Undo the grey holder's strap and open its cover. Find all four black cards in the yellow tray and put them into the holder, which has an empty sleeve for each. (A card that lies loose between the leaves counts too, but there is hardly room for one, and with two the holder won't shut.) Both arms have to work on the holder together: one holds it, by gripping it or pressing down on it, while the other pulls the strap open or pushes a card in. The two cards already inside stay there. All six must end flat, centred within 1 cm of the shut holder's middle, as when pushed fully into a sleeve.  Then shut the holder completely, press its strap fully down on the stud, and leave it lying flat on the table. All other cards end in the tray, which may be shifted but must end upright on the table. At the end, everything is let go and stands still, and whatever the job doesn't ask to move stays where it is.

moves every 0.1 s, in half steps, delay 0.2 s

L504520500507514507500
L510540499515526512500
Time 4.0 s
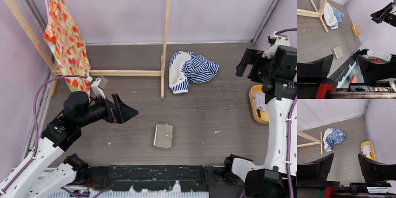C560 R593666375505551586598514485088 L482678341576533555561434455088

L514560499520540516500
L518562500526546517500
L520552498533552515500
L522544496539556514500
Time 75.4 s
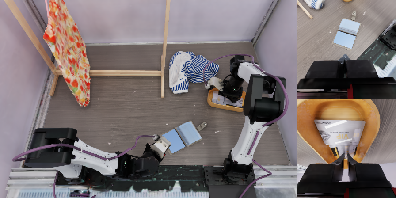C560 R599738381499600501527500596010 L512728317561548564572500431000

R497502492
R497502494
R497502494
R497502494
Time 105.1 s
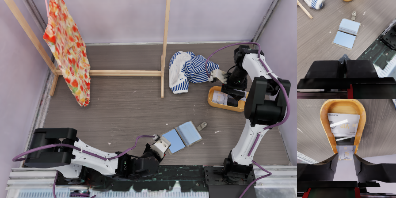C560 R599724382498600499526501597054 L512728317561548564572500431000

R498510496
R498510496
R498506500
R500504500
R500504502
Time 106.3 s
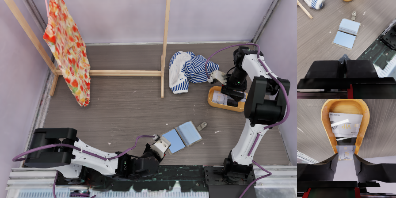C560 R599725381498600497526503596054 L512728317561548564572500431000

hold
R491496485500528500500
R481492468500556500500
R475488451500580500500
R468484440502592500500
R468472442506600499500
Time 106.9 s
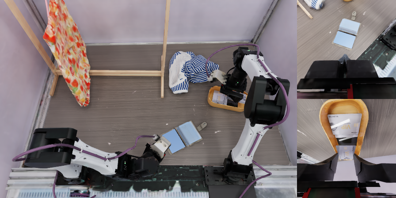C560 R598726379498600496539504592054 L512728317561548564572500431000

R469464447508604497500
R469464451510604497500
R467470448508604499500
R467482446506604499500
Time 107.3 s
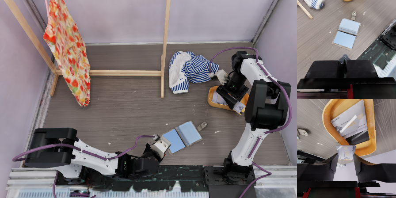C560 R594725369498600496579504561054 L512728317561548564572500431000

R467488448506606499500
R465520446506600499500
R466550442506596497500
R469570449508584497500
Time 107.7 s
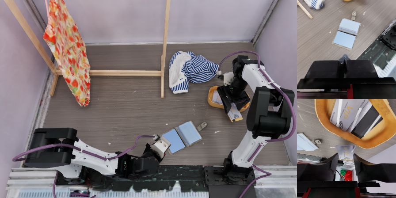C560 R590724360497600496597503524054 L512728317561548564572500431000

R473576465510574497500
R482558496514550497500
R492542517519532496500
R497520530519516496500
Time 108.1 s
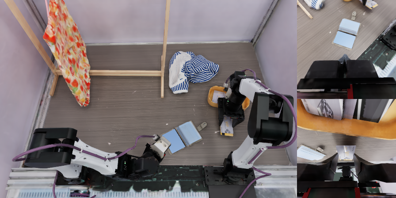C560 R585736348497600493599502485054 L512728317561548564572500431000

R500510524514508497500
R501502514508504499500
R501500508
hold
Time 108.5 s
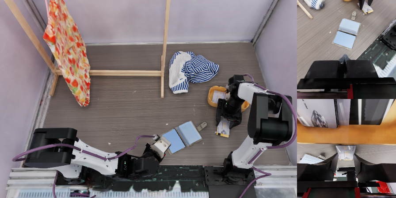C560 R584740351498600499597502475054 L512728317561548564572500431000

hold
hold
hold
hold
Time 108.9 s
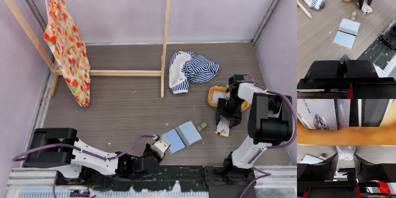C560 R584740351498600500597502475054 L512728317561548564572500431000

hold
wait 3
R500498500502500498514
R500498500500500498510
R500496500502500498507
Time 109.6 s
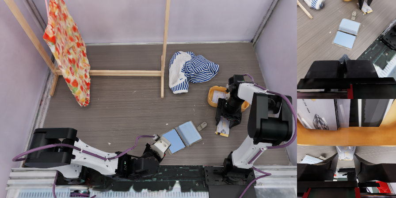C560 R584740351498600500597502475055 L512728317561548564572500431000

R500496502
R500496502
hold
hold
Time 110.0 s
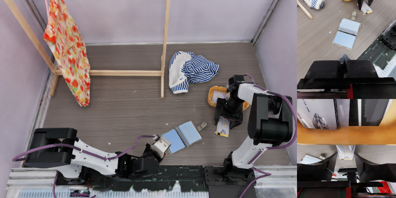C560 R584740351498600501597502474064 L512728317561548564572500431000

R500468500
R500436502
R499410530
R500394562
R497416586
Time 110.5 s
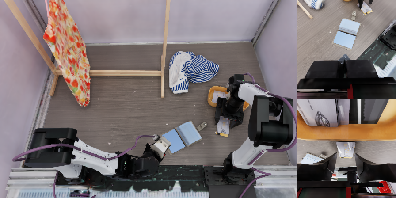C560 R584737351499600501597502475064 L512728317561548564572500431000

R496446582492500501500
R496480560484500502500
R496496558484500502500
R496498558488500503500
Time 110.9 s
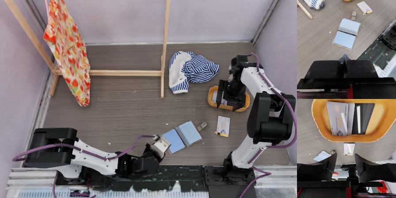C560 R584723366499600507597503475064 L512728317561548564572500431000

R496498560492500501500
R497500554494500501500
R499500532
R500508522494500501500
